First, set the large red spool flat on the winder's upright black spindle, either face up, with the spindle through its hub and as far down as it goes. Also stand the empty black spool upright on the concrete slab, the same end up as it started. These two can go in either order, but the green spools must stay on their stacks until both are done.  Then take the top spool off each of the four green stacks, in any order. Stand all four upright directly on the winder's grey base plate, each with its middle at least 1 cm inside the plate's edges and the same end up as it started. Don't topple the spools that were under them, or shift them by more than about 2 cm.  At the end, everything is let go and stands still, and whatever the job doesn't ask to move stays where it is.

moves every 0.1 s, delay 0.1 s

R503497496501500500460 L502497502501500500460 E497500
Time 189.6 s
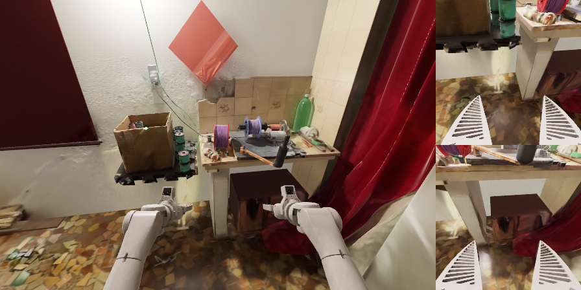C526 R571665408505566575600496496119e552605263 L451666411502564577600497500119e437605263 E500527

R506493492502499500460 L505493504502500500460
R508493491501499500478 L506491505502500500460
R508494491501499501500 L506490506502500500476
R507494489501499501500 L507488507502500500486
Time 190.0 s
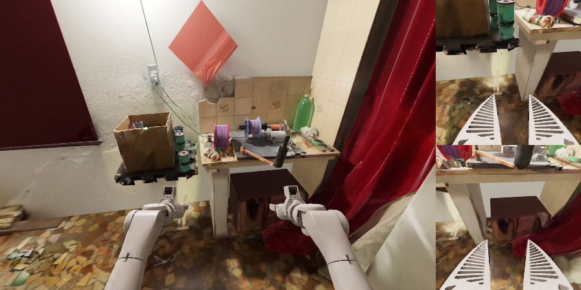C526 R573662406504564576600496497076e553606260 L453664412502563578600497500058e437605263 E500527

R508494488502499500500 L508486508503500500500
R507494488 L508487507503500501500
R507494489501499501500 L507487507503499501500
R506494490501499501500 L507487508503499500500
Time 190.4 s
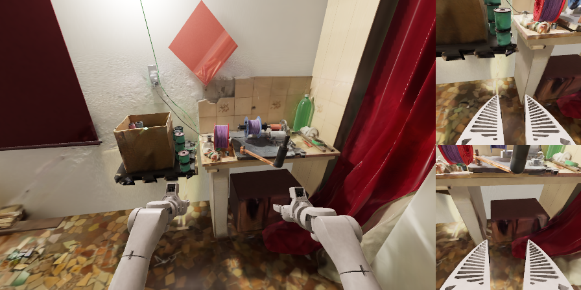C526 R576659402503562578600497498076e556607255 L455660414501561579600497500050e439605264 E500527

R507495490501499500500 L508486509503500500500
R506496490 L508485509503500500500
R506495491501499501500 L508485508503500500500
R505495490502499501500 L508485508504500500500
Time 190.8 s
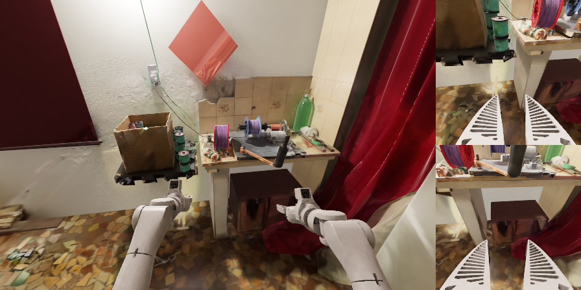C526 R578656399502561579600497499076e558607251 L459656416501558581600497501050e441605265 E500527

R506495491 L507486508504500501500
R505494492 L507487508
R505494492501499501500 L507487508503499500500
R505495491501499501500 L508486507
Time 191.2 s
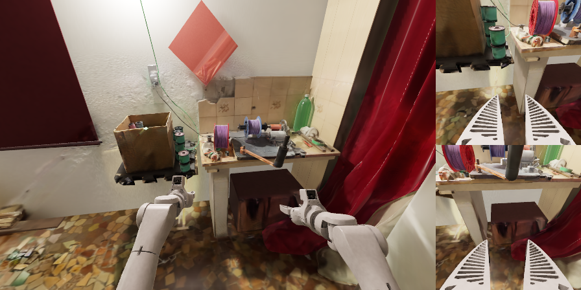C526 R580654396501559580600498500076e560608247 L461651419501555584600497501050e442605266 E500527

R506495491502499500500 L509487507503500500500
R505493492 L508487507e499499504
R505494492501499501500 L507486508503500500500
R503496494 L505490506
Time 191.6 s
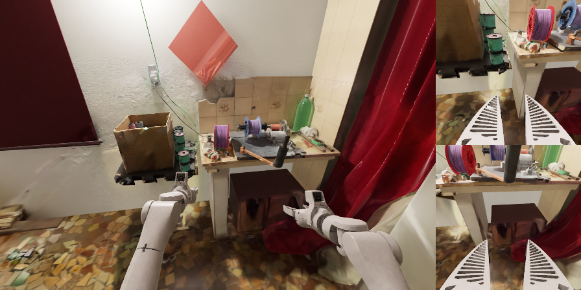C526 R583651393500558582600498501076e562608243 L465647422501552585600497501050e444605267 E500527

R504497493501499500500 L506490506502500500500
R505495492 L508488507503500500500
R506494492502499500500 L509486508503500500500
R505493492 L508487507503499500500
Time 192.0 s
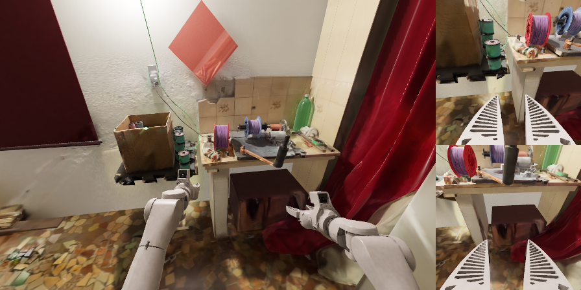C526 R585649390499556583600498502076e563608240 L467643424501550587600497501050e444604269 E500527

R505494492501499501500 L508487507503499500500
R504494492501499501500 L509487507503500500500e497498506
R503496494 L506490506e494498505
R503495494502499500500 L503491506502500501500
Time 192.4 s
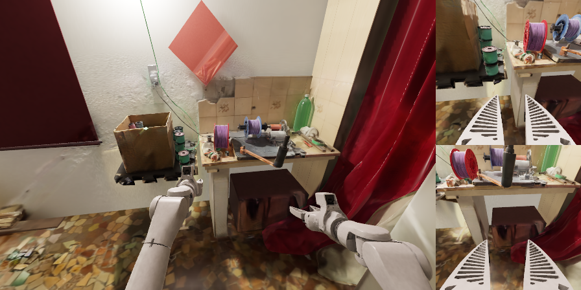C526 R587647387498555583600499503076e565607237 L470639426500547588600497501050e445604270 E500527

R504494493 L507488507503500500500
R505494492501499501500 L509487508503500500500
R505493492502499501500 L508487508503500500500
R505493492 L508486508503500500500
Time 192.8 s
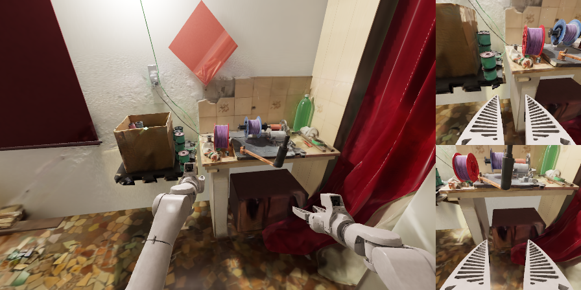C526 R589644384497553585600499504076e566607234 L473634429500544590600497501050e446603272 E500527

R504494492501499500500 L508486507503499500500
R503495494 L506490505
R503495494501499500500 L506490505502500500500e495498506
R504494493502499501500 L506488507503500501500e494497507
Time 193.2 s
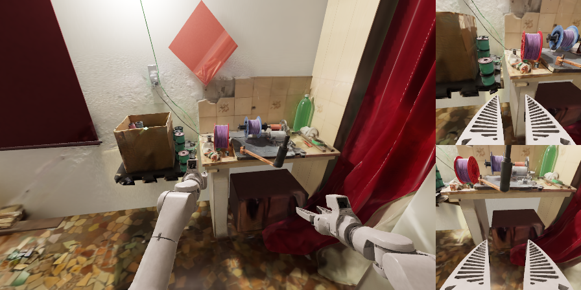C526 R591642382496552585600499505076e567606231 L476631431500542591600496502050e447603273 E500527

R505493493 L505487508503500501500
R504493492502499501500 L507487508503500500500
R504493492 L509487508
R505494492501498500500 L509487507503500500500
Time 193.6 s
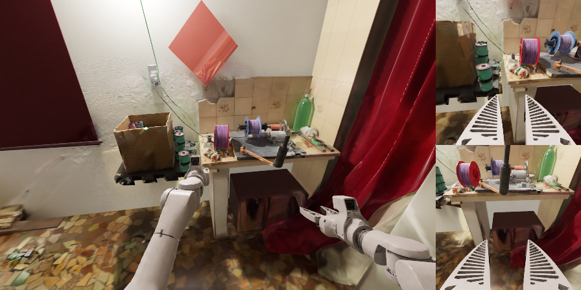C526 R593640379495550587600500506076e568606228 L478626433500538592600497502050e447602276 E500527

R503495495 L506490505
R503495495501499500500 L505490505502499500500
R503493493502499501500 L507487507503499500500
R505493492 L509486507503500500500e497496508
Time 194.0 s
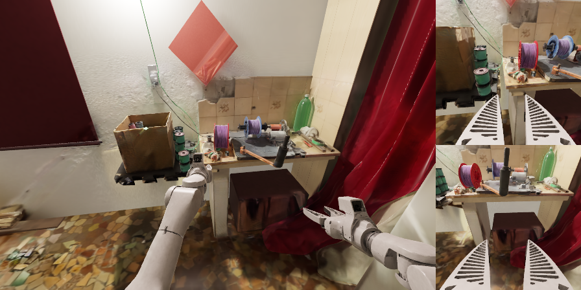C526 R595638377494549587600500507076e569605225 L481623436499536593600497502050e448601277 E500527

R505494492502499500500 L508487507503500500500e495496509
R504493492 L505486508503500501500
R504493492501499501500 L507487508503500500500
R502495494 L506490505
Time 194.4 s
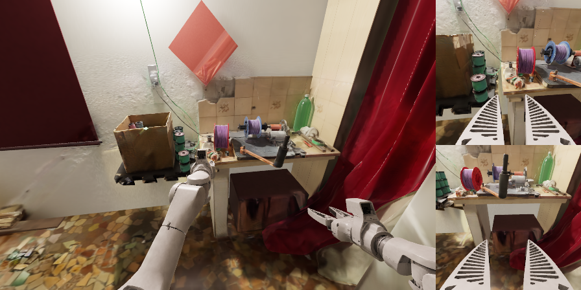C526 R597635374493547588600500508076e570604222 L484618438499532595600497502050e448600280 E500527

R502496494501499501500 L507490505502500500500
R503493494502499501500 L508488506503500500500
R505493493 L508486507503499500500
R505493492502499500500 L507486507503499500500e499495510
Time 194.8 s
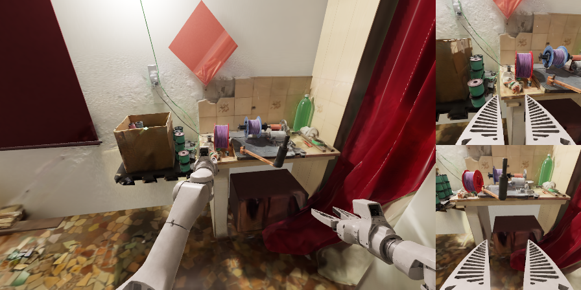C526 R599633371492546589600500509076e571603220 L487615440499530595600497502050e449599282 E500527

R504493492 L509485508503500500500e497495510
R504494492502499501500 L506486508503500501500
R502495494 L505490505
R503496494 L505490505502500500500
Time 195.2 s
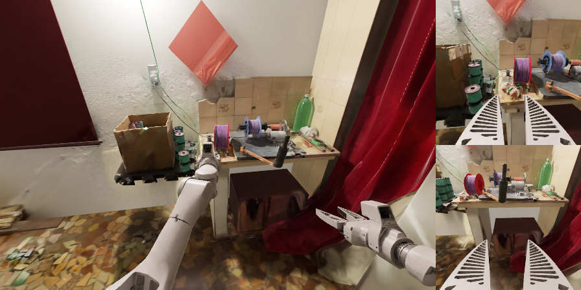C526 R601630368491543590599500510076e571602217 L489610443499527596600497502050e449597285 E500527

R504494493501499501500 L507488506503500500500
R505493491 L508486507503500500500
R505493491502499500500 L508486507503499500500
R504493492 L508486507503499500500e499493511
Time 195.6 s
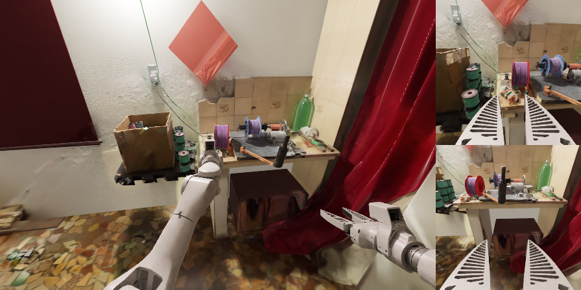C526 R603628365490542590599500511076e572601215 L492606445499524597600497502050e450596287 E500527

R504494492502499501500 L509487507503500500500e497493511
R502495495 L502490505
R504495494 L504491504
R506493492502499501500 L506489506502500500500
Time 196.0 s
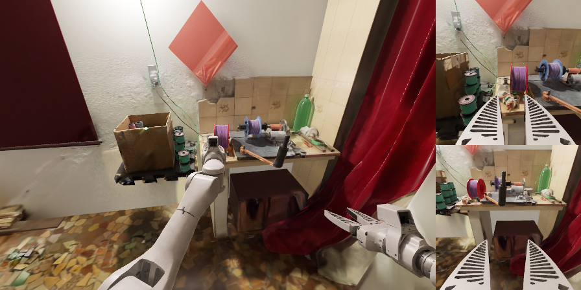C526 R605626363489540591599500512076e572600213 L494602447498521598600497502050e450594290 E500527

R506492490 L509488507503500500500
R507493489502499501500 L508487506503500500500
R506492490 L508487506503500500500
R506493490502499500500 L507488506
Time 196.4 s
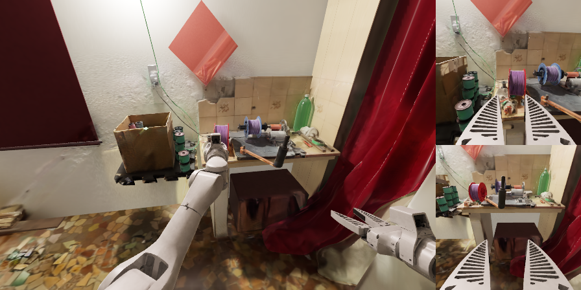C526 R608622359487538592599501514076e572599210 L497599449498518598600497502050e451592293 E500527

R505492490 L506488505502499500500e498493510
R506493491502499501500 L505489504503499500500e496493509
R503496495 L500493504
R501499498 L500497502
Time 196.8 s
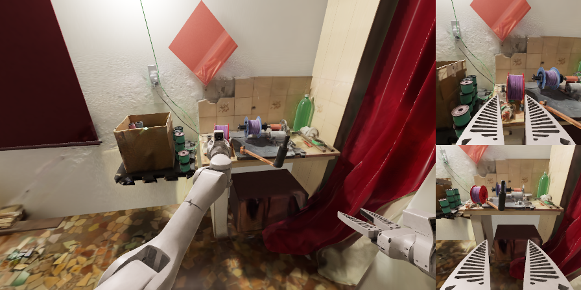C526 R610620356486536592599500515076e573598208 L500595451498515599600497503050e451590296 E500527

hold
hold
hold
hold
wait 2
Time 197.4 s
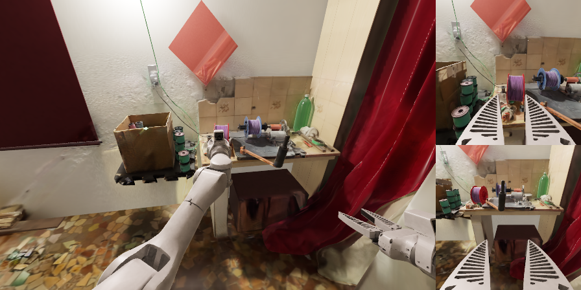C526 R610619356486535592599501515076e573598208 L500595451498515599600497503050e451590296 E500527

hold
B505500499
B510500498
B515499498
B519499498
B521499498
B521499498
B522498498
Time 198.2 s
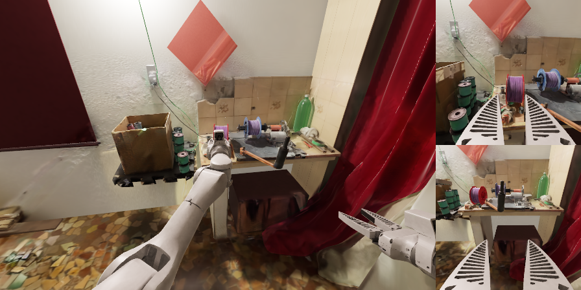C526 R612618356485535592599501515076e575597208 L502593452497515599600496503050e453588296 E500527

B522498498
B522498498
B522498498
B522497497
